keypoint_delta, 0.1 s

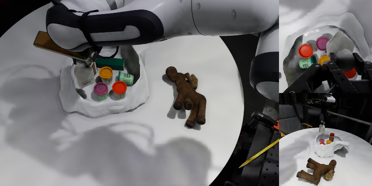R -172 711 517, -3 100 -4, -95 -2 32, 32. Camera 929, 0 87 50, 100 0 0

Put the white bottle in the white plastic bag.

R483546540476499522536501499
